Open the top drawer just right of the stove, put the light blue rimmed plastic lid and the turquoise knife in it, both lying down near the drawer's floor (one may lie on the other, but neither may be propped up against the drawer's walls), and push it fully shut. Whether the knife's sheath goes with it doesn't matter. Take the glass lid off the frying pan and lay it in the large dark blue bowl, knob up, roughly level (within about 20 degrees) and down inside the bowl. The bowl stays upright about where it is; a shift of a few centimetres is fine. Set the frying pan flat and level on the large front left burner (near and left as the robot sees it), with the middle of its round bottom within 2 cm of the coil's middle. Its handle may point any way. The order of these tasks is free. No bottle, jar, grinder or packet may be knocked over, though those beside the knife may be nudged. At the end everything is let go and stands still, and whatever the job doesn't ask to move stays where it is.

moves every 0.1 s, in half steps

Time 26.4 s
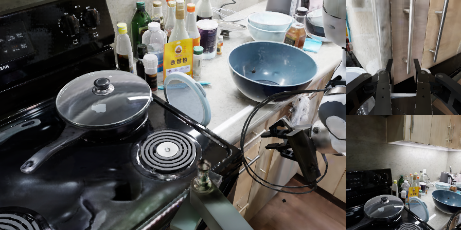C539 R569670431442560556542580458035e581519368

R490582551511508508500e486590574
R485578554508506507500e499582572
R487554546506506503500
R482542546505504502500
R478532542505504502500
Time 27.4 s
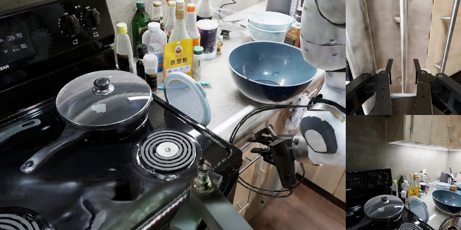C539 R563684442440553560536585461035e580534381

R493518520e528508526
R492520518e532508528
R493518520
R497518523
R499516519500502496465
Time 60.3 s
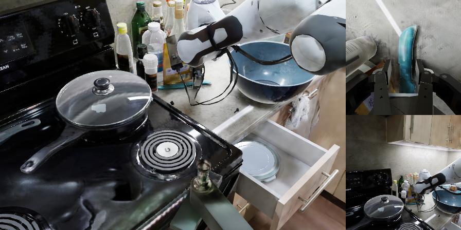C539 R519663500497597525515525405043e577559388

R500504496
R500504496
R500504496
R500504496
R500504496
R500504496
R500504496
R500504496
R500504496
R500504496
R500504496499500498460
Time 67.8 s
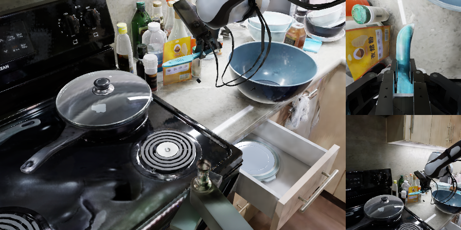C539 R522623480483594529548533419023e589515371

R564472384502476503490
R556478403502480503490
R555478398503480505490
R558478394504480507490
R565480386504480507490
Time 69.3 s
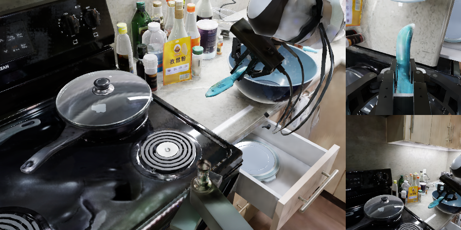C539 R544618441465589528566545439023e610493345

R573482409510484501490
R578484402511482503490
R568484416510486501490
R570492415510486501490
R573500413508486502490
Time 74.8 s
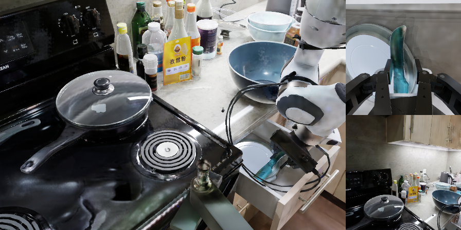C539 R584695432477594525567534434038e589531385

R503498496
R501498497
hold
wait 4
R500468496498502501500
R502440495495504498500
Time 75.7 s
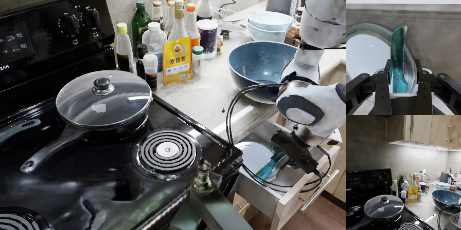C539 R585694431478594524568533434038e590530384

R506404490492504498500
R498372492493506499500
R507360471495504503484
R521360447497500504484
R530382431499498503473e555388414
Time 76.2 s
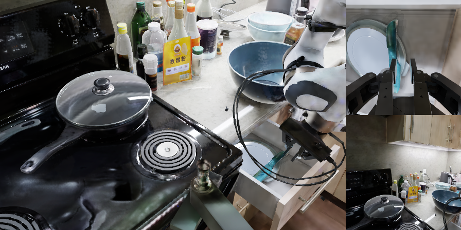C539 R590679423483597519568526432023e598517379

R533402424499496503482e544404414
R529418424499494503485
R516436450500496504492
R518450454502496503493
R522458453502498503493
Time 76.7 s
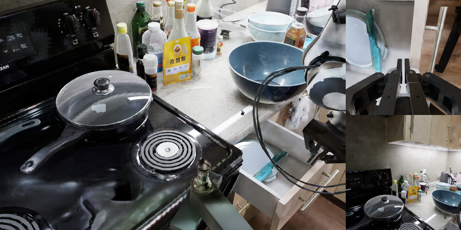C539 R599670408485598515570522432003e603506369

R530464447502496503493
R517468465503498505500
R521480468503498505500
R524490468504498503500
R530500463503500501500
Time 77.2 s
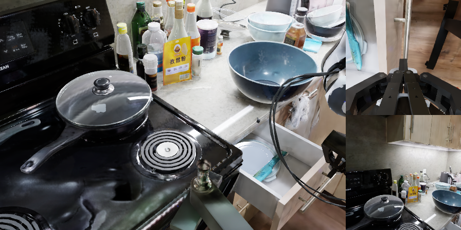C539 R608670395487598512571517432000e604504366

R522528474
R510552490504502503500
R500554504
R495572516502500499500
R491586528502502499500
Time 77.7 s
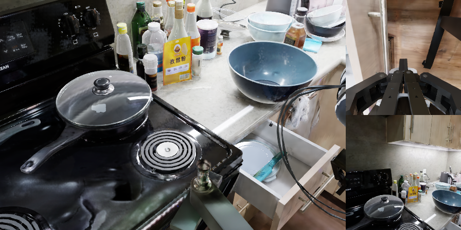C539 R611677388487598511570517431000e600509370

R486576537
R481572545e442572544
R476566552505502502500e446568535
R462548563510504506500
R451530568512506509500
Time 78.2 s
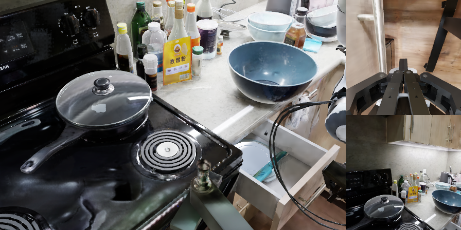C539 R609688391486598513569519430000e592519377

R439516580517506514500
R430508592519504517500
R420504599522504520500
R406500614525502525500
R399498623528500526500
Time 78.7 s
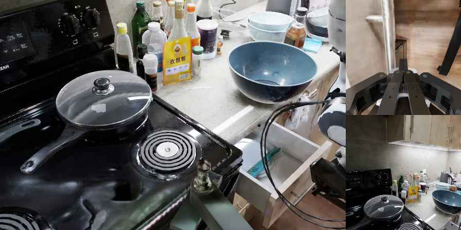C539 R601691400479595521566530431000e589521378

R395496625529500527500e474516494
R397496624529500527500e469518494
R400494620528500526500
R399494618528500526500
R398494617526500527500
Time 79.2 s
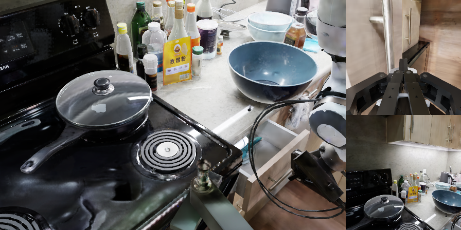C539 R588691414467588535561548437000e585524377

R398492617526500527500
R398492617526500527500
R398492617526500527500
R401490610525500525500
R404490604523500521500e483532510
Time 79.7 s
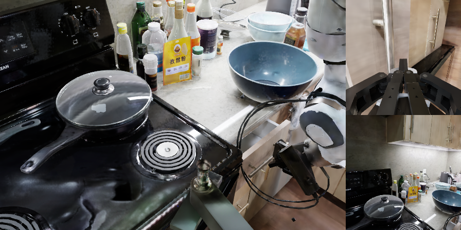C539 R576692428457578546554563444000e583529379

R408490597521500521500e484530509
R420488579514498517500
R426488573512498514500
R430488567509498511500
R432488563507500512500
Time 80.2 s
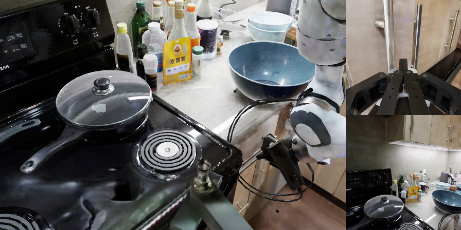C539 R569692436453573550551569449000e580533380

R439486555506500510500
R442486553504502511500
R445486549503502510500
R445486549503502510500
R444486547503502510500
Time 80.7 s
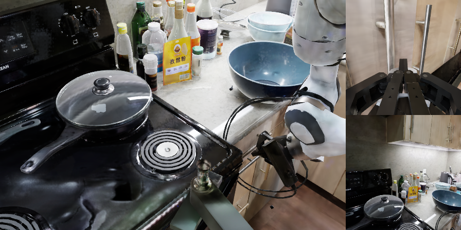C539 R566692440452571552551570451000e580534380

R444486547501502511500
R444486547501502511500
R446486544501502511500
R451486539500504509500
R455486534500504509500
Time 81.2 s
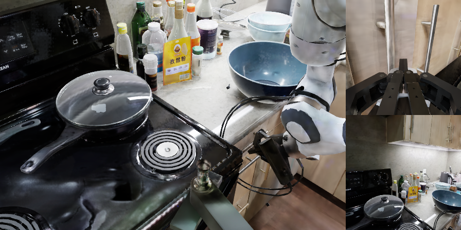C539 R564692442451570552551571452000e579536380

R458486531500504509500e511498508
R459486530500502509500e511498508
R459486530499502507500
R463486528499502507500
R469486522499500507500
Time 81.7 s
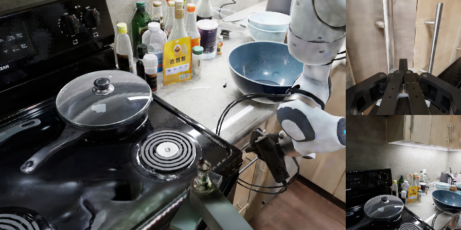C539 R562693444452571552549571450000e579536381

R476484518502500508500
R477482517502498508500
R477482517504498507500
R495472496503496505500
R512462473500494504500
R512462473500494504500
R530452451499492503500
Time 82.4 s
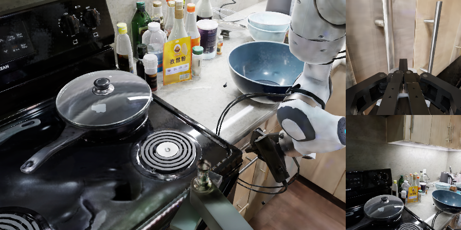C539 R562692443452571552549571449000e580534381

R544446432498490501500
R554444424497488499500
R555422410497478490514
R551398403497470486510
R532368406496460481522
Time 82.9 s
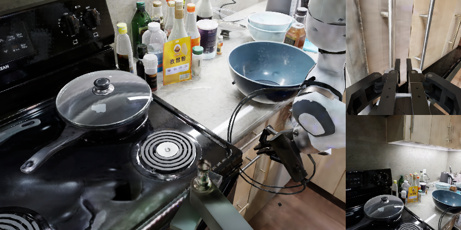C539 R567682434450573546556568453013e585524376

R516344413496454477513
R508374432497464483527
R499370432496464481518
R499370425496460480516
R492364424494454476522
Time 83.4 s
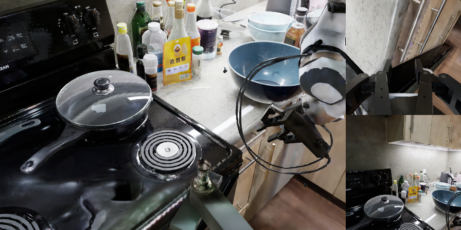C539 R566659428451580533575559469041e596505361

R481354426495452475513
R464358431498450476523
R452368435501450477514
R436390442501450477513
R422410447502452476506
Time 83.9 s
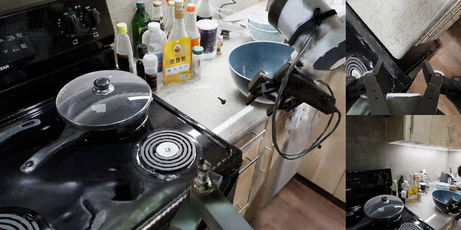C539 R554632424455587520589546497068e608493344

R422440454503458477506
R426466461503464480500
R431484470502468483500
R455500477499476487500
R450506484499478487500
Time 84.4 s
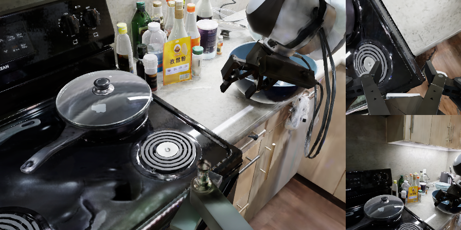C539 R538620423459590517591538519071e610491339

R443512488498476485500
R428514490500472484500
R442522486497478486500
R439526488496478484500
R438526491495476482500
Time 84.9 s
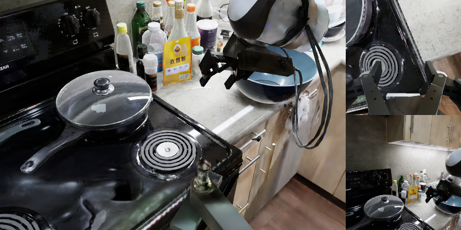C539 R524616425461590517589532533071e606492340

R428522494496472481500
R445524492496478484500
R444526494496478481500
R440526495498476480500
R432522497499474478500
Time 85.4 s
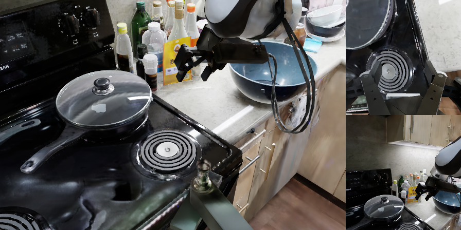C539 R509612427463591516584526547071e600495343

R450528496498478480500
R450528500497478479500
R447528504499476478500
R438524507501474477500
R452528504499480478500
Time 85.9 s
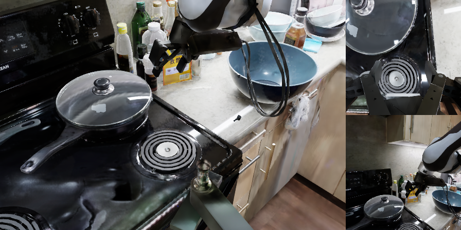C539 R494608428465592515578520560071e593499346

R450530505501480477500
R448530509502478476500
R438528512504474475500
R455532509501480477500
R451532511502478476500
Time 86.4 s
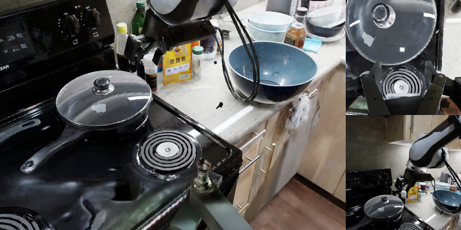C539 R480605430467593515570514570071e585504349

R447532516504476475500
R436530517506472474500
R452534513504476475500
R449548519505478476500
R447560525505480476500e435582539
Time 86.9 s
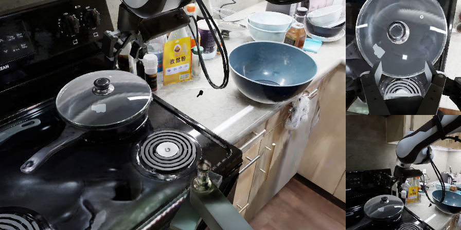C539 R466603432470594515562507578071e577512352

R442566528505480476500e430596543
R453566522502484478500
R460574522499488482500
R471576523499492482500
R482576521499492482500
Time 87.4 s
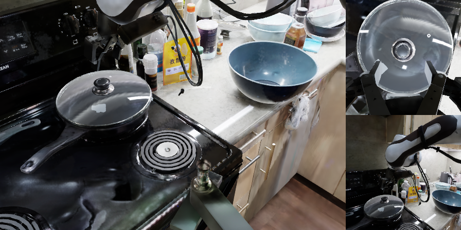C539 R455607436472595516558503582071e568523357

R486572517497494483500
R492568511498494485500
R498562508498494485500
R503560505498494485500
R506558503497494483500
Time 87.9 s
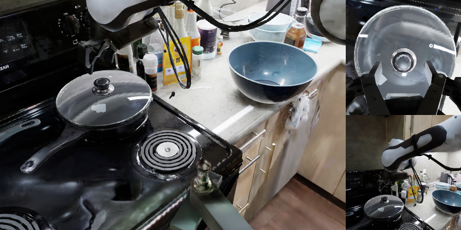C539 R450611439472595516557503582071e564531360

R505558502496496484500
R505558502496496484500
R510556501498496485500
R515554498498496485500
R519550494498496485500
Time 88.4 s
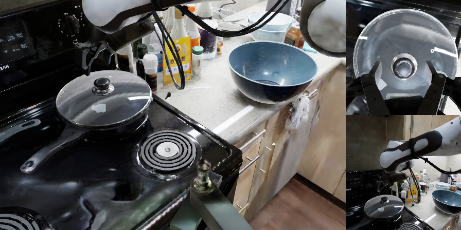C539 R448613440472595516556503583071e563535361

R522548495497496486500
R524546494496496484500
R524546494496496484500
R518540495498496488500
R510528497500498491500
